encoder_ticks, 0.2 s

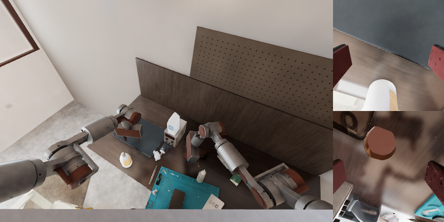R joints 131 -93 -114 -39 21 72 108, 494 -137 54, 7 16 -99, -100 3 -7, 81. L joints -125 -102 131 -36 -15 70 -29, 574 209 84, 1 0 -100, -12 -99 0, 78. Torso joints 364. Base. Camera 62 -1 981, 64 -1 -76, 0 -100 1
3534,984,750,1599,2285,2869,3275,81,628,885,3538,1643,1881,2841,1721,78,364,0,0,2048

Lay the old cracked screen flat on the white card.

3535,1013,809,1606,2274,2874,3377,82,628,885,3538,1643,1881,2841,1721,78,364,0,0,2048
